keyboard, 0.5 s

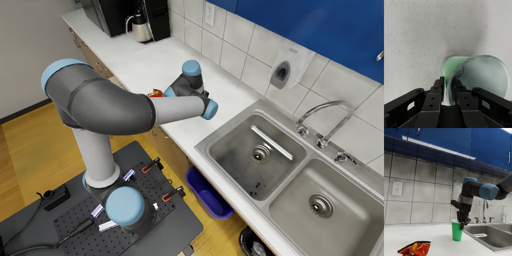R 45 755 685, 17 98 14, 75 -22 62, 12. Camera 1036, 0 81 59, 100 0 0

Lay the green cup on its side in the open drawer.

> d7 r46 w9 i1 l1 x4
